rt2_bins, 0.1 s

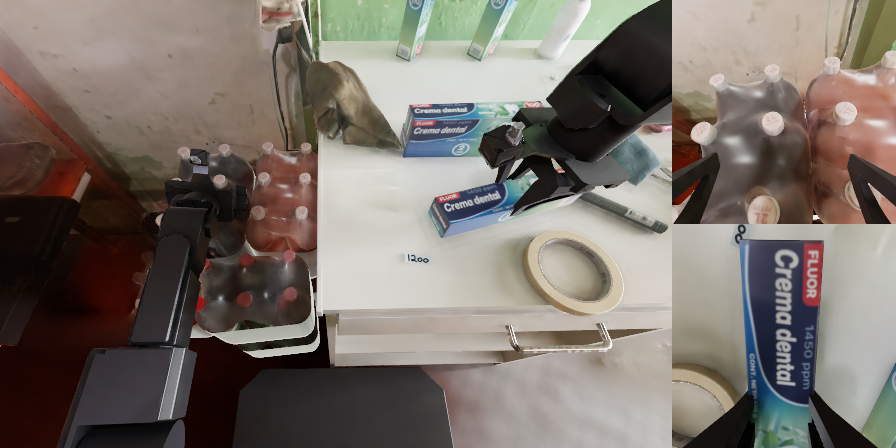R 429 -193 45, -4 19 -98, 96 27 1, 33. L 609 272 -172, 84 9 -53, 1 -99 -15, 99. Base. Camera 218 25 341, 51 -1 -86, -1 -100 1

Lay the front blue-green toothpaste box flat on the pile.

0 129 129 145 128 128 125 187 128 128 128 128 128 128 3 128 128 128
